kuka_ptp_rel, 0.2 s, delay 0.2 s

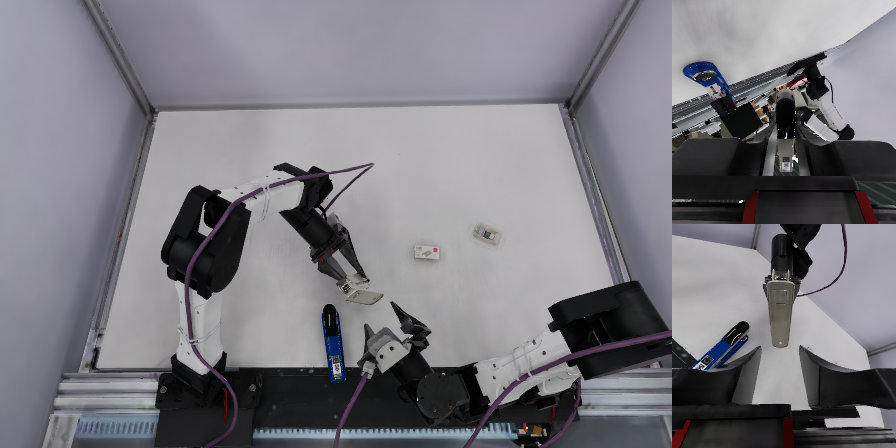R joints 103 82 15 60 72 -22, 101 -29 145, 85 52 -5, 49 -74 46, 63. L joints -31 116 78 -63 55 -44, 193 17 123, -51 -65 -56, 48 -76 45, 27. Camera -167 28 963, 50 3 -87, 0 -100 -3

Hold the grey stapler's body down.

R: PTP_REL {A1 -4.70, A2 2.80, A3 1.74, A4 1.29, A5 -4.07, A6 -0.65}
R: GRIP(63.6)
L: GRIP(0.0)
